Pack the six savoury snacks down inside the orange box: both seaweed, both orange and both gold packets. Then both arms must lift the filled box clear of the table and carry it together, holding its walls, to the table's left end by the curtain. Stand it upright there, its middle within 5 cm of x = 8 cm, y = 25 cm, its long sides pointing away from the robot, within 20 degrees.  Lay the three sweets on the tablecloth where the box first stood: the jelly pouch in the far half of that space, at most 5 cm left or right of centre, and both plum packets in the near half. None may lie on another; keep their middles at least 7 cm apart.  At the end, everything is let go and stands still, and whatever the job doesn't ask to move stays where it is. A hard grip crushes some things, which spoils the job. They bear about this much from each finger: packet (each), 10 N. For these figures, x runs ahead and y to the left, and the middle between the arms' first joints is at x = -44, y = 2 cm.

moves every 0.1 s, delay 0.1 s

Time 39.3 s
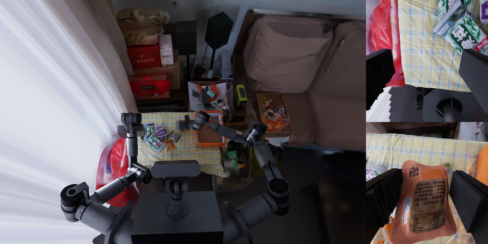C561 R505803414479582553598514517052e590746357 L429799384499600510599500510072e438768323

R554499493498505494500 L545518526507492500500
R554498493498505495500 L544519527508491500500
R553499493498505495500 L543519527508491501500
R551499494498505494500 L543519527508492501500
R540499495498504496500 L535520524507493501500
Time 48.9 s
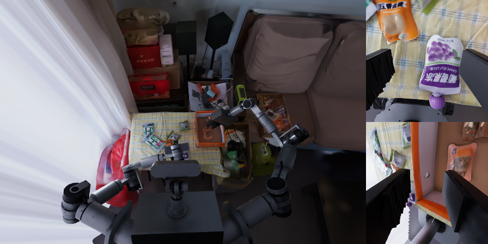C561 R544798405442581498581558503036e631741350 L490816371500595531597493522072e428770324

L454494517500478495500
L453494516499478495500
L454494516499478494500
L454494517499478494500
L454494517499478495500
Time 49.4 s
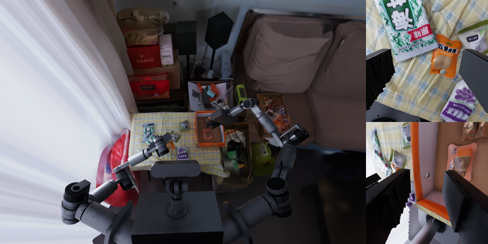C561 R544798405442581498581558503036e631741350 L465812379497595530579484559072e415776325

L460499516500481496500
L467504515500485496500
L482510510500492498500
L494514506
L499509501
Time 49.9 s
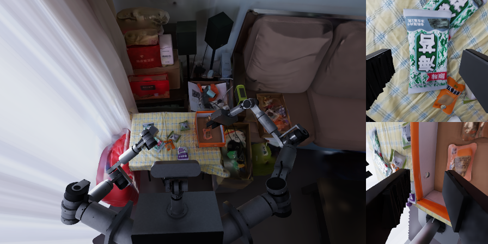C561 R544798405442581498581558503036e631741350 L448814387495596529560479578072e406779325

L499502500
hold
hold
L500510502
L500521505500499500500
L499525504499498500500
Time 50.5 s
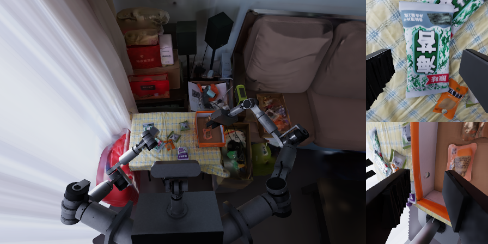C561 R544798405442581498581558503036e631741350 L449818387496596529560479578072e406780324

L499524505
L499517505
L499510504
L502504504498499502500
L503502504496499503500
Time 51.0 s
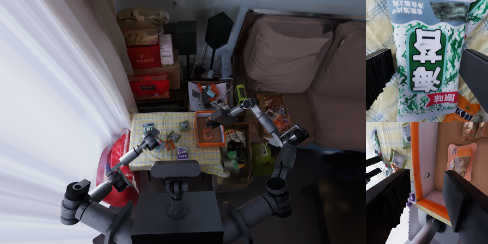C561 R544798405442581498581558503036e631741350 L448827390495596527558481579072e405780323

L503502504494500505500
L502503502492501506500
L502502502492500507500
L502502502492500507500
L501501501495500503500
